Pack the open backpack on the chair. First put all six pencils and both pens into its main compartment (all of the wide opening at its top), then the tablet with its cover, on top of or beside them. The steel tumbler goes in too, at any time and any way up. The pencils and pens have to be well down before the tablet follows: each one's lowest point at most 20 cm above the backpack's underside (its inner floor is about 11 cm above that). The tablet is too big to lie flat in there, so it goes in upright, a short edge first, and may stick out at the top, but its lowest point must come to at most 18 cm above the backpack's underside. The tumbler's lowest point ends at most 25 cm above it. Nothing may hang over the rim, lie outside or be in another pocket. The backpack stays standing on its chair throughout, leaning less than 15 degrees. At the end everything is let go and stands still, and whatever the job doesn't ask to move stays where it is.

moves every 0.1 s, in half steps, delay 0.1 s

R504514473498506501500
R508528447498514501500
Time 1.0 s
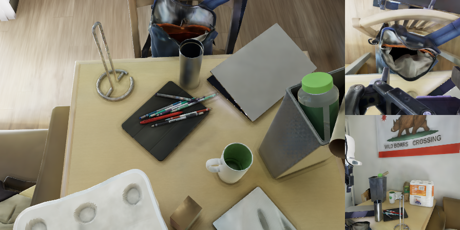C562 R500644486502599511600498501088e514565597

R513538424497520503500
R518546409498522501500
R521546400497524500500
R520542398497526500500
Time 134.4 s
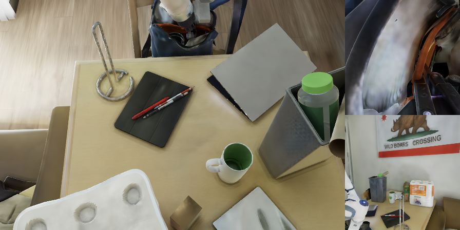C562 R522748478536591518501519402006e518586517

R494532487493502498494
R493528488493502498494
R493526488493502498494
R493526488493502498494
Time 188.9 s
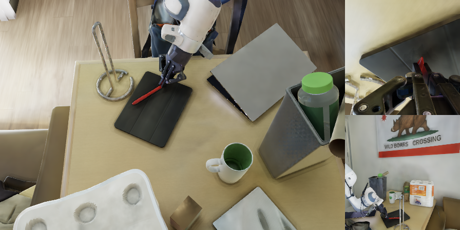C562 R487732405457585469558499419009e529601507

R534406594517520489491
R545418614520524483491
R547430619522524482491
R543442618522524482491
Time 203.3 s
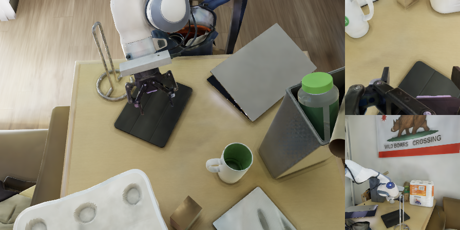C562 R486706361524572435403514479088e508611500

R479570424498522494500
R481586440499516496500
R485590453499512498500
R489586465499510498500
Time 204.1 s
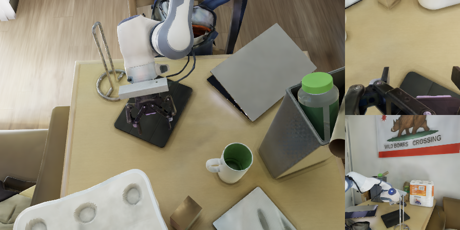C562 R484721351519571432402516489088e507632494

R491540486499504496500
R493540488499504496500
R495540488499504496500
R497540490499504496500
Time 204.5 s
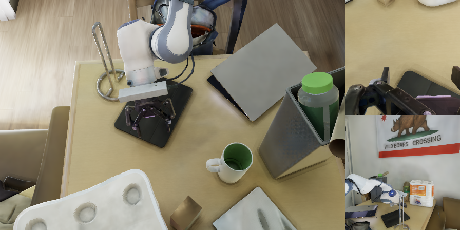C562 R483724350518571432402515489088e507635494

R497536490499506496500
R494530489499506496500
R494524489499506496500
R495522491499504496500
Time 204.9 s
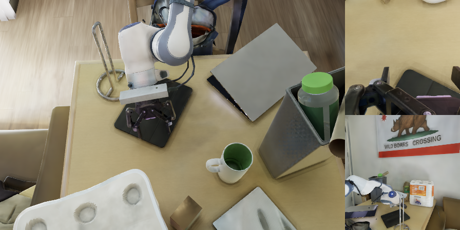C562 R484726350518571432402515490088e507638493

R494520492499504496500
R494522492501504494500
R494520492
R495512494
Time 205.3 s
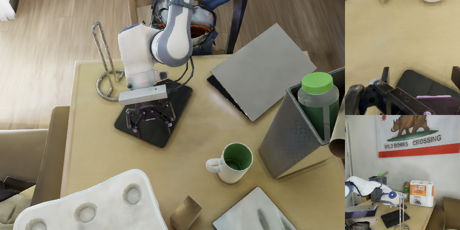C562 R483728350518570431402517491088e506639493

R501504494
R503498495
R503494497
R503496500
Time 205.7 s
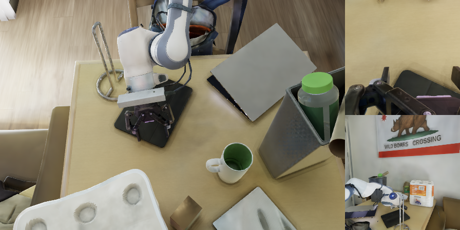C562 R482729349518570431402518492088e505642493

R503498503
R501500504
R501502504
R501502504
R501502504
R501502504
R503516503
R501526502
R502534499
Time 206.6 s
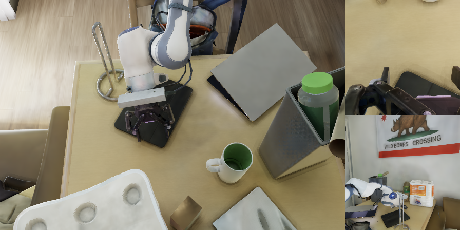C562 R483729349518570431402518492088e505643493

R502534496
R501524492
R500518490
R498514488
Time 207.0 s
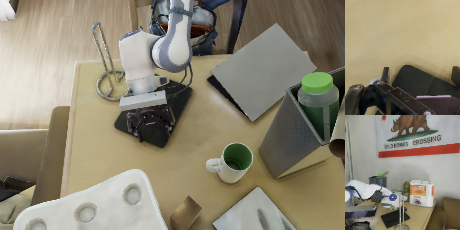C562 R483734350519571432402518492088e505646494

R497512490
R497510490
R497510490
R497510490
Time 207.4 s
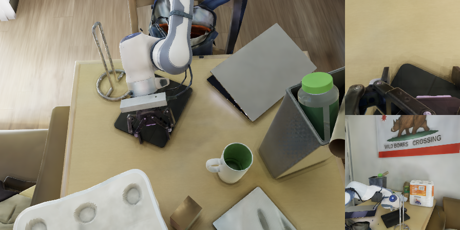C562 R483736349519571432402518492088e505649494

R498510491
R496508493
R498504494
R498504494
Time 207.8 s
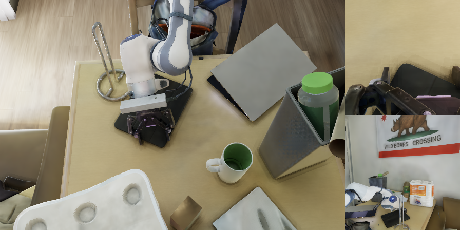C562 R483737349519571432402518492088e505651494

R498504494
R498502494
R499502496
hold
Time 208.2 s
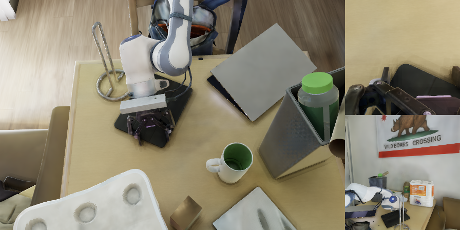C562 R483737349518570431402518492088e504652494

hold
hold
hold
hold
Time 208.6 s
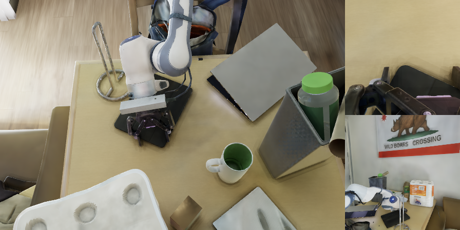C562 R483737348518570431402518492088e504653494

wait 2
R502502506
R505502509
R506502513
R508502516503498500500
R511502519506498501500
R512504521508496501500
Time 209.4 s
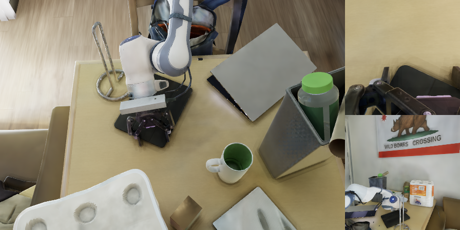C562 R483737348519570431402518491088e504653494

R515504524511496501500
R516504526513494503500
R517504527515496503500
R517504527517496502500
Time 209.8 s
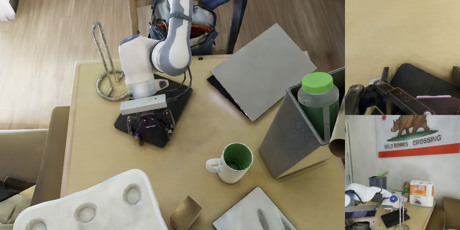C562 R483738349520571433402517490088e504652494

R519504526517496502500
R520504527516496500500
R520504527516498500500
R521504529517498499500
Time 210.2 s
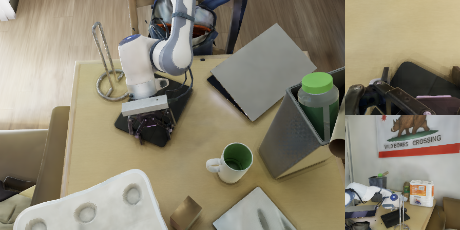C562 R484738350520575437402516488088e505651494

R523504531517498499500
R523506531517496499500
R521506529514498499500
R519506526512498498500
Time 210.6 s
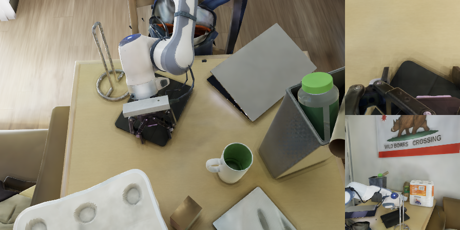C562 R485737351520577440402516488088e505650494

R518506524510500497500
R518506524509500498500
R518506524509500498500
R516508523509500498500
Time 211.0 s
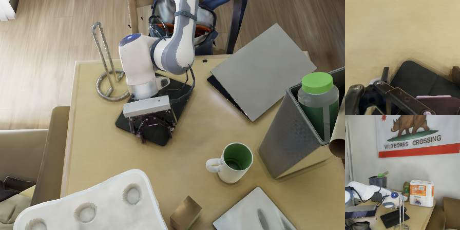C562 R485737351520578441402516488088e505649494

R512508521509500498500
R508512519506500498500
R503514519
R497518515
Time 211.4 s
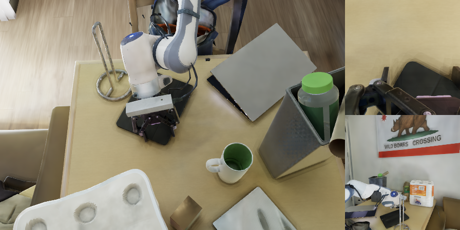C562 R488736352521579443402517488088e507646493

R496518514
R493520511
R493520511
R494520508
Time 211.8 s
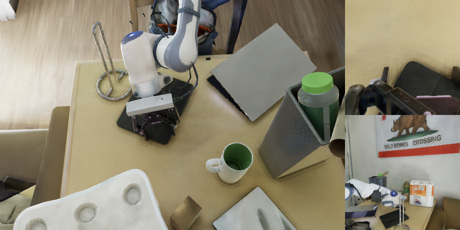C562 R488736353521580444402517488088e507644493

R494520508
R494520508
R494520508
R498508507
R501496504
R497494503500496500500
R492490499497494500500
R488492495494490499500
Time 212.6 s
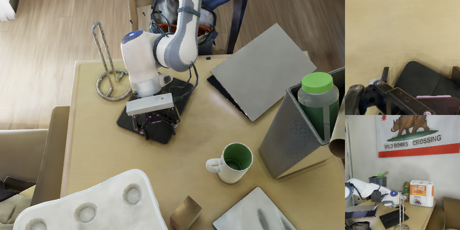C562 R488735354522580444402518488088e507643493

R482496491492488499500
R481502490490488500500
R481508490492492499500
R481508487492494499500
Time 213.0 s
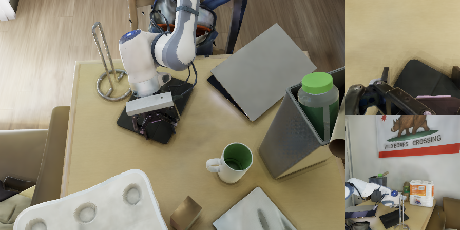C562 R488735354523580445403518485088e507643493

R481512487492496499500
R481516487491496502500
R481518487491496502500
R483522488491496502500
R483522488491496502500
R483522488491496502500
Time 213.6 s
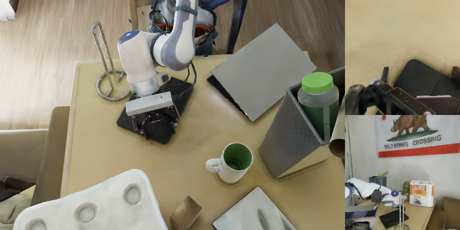C562 R488735354524580445403519484088e506643493

R483522488493496501500
R483522488493498501500
R483522488493498501500
R483522488493498501500
R483522488493498501500
R483522488493498501500
R483522488493498501500
R483522488493498501500
R483522488493498501500
R483522488493498501500
R483522488493498501500
R492506496496498501500
R501490504500500500500
R501482504
R501474504
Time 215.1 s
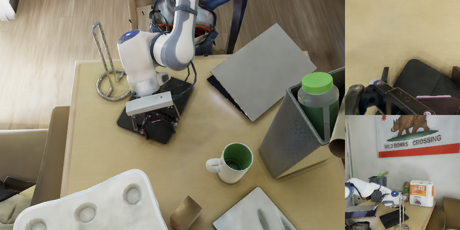C562 R488735355525580445403519484088e506642493

R495472497
R487472487494498502500
R482474484491498502500
R476480481490498503500
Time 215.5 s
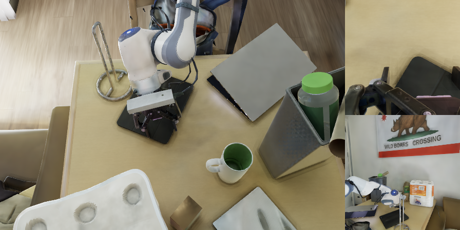C562 R490733356525581446403519484088e507639493

R472486476488498502500
R472486476488498502500
R474486475488498502500
R478486474488496502500
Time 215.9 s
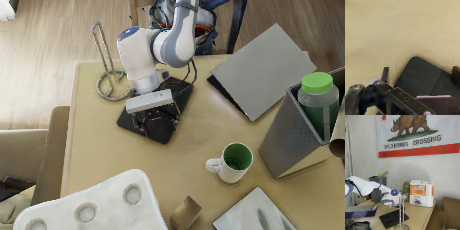C562 R488733356525581446403519484088e507639493

R481486474488496502500
R484486474488496502500
R484486474488496502500
R485484473488498502500
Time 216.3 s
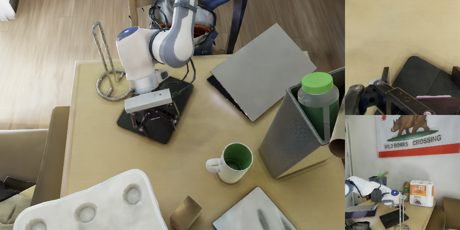C562 R488733356525580446403519484088e506639493

R488482473488498502500
R497480474491498502500
R504478476491500502500
R507482481494500502500
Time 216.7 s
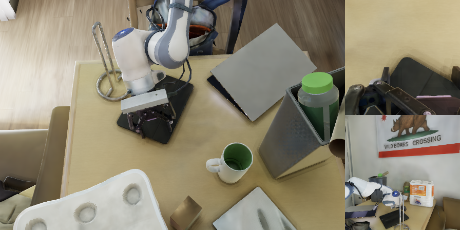C562 R485734355525579444403519482088e504641494

R505488488
R502496496
hold
R500504503
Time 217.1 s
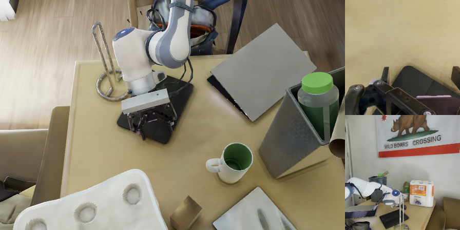C562 R486731352525578442403518481088e504642494

R503502503
R503500503
hold
hold
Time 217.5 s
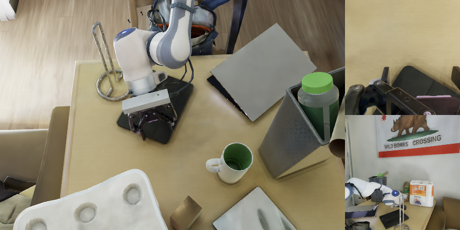C562 R486731352525578442403517482088e505642494

R498500504
R497500505
R497500505
R498500504
hold
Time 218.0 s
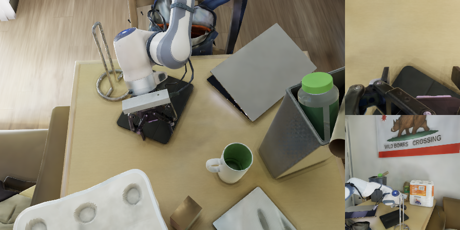C562 R486732352525578442403517482088e505642494

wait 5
R498508501
R500516500
R500518500
R499522498
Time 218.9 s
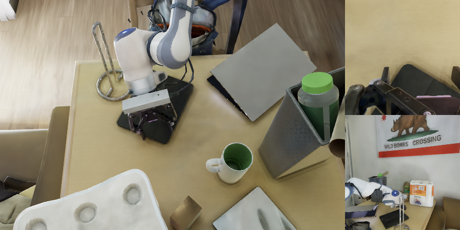C562 R486732353524578442403517482088e505642493

R500524497
R499526496
R501526494
R501524492
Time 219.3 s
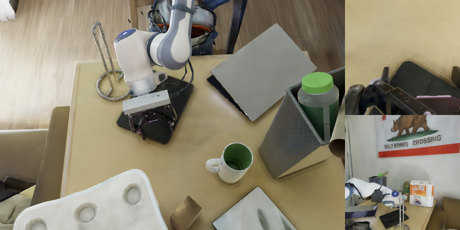C562 R486734354524579443403517482088e505643493

R501522492
R501520489
R500514487
R501512486
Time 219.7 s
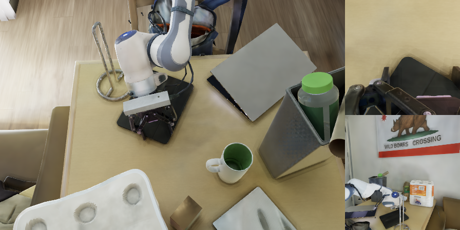C562 R486736355524579444403517482088e505643493

R500510487
R500510487
R500510487
R500510487
R500510487
R501506489
R501502492
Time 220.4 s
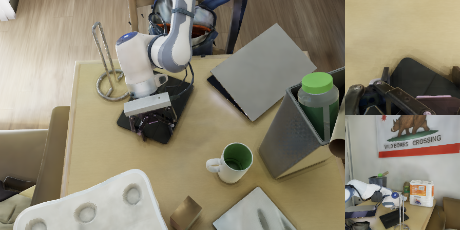C562 R486738354524579443403516482088e505645494

R501498494
R500496497
hold
hold
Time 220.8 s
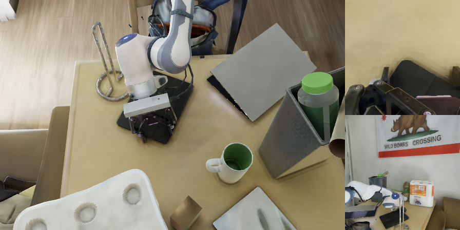C562 R486738353524578442403517482088e504648494

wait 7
R502498506
R506498511
R507500515504498499500
R511500519508498501500
R512500524511496501500
R515502527514496501500
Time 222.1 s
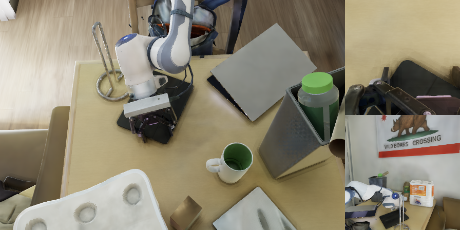C562 R486738353525578442403518482088e504648494

R514502530517494504500
R513504531518494506500
R515506534518494506500
R515506534518496506500
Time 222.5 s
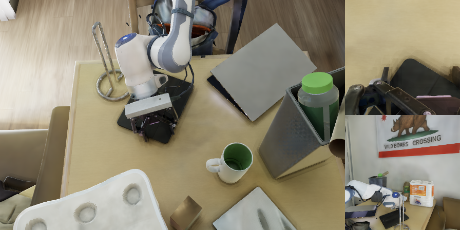C562 R488738354526580446404518480088e504646494

R517506536517496504500
R516508538518496503500
R516508538518496503500
R516508541518496503500
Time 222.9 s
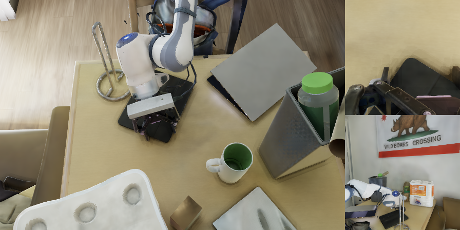C562 R489737356526582449404517479088e505645494

R516510541518496503500
R517510543518496503500
R519510544519496505500
R517512546521496503500
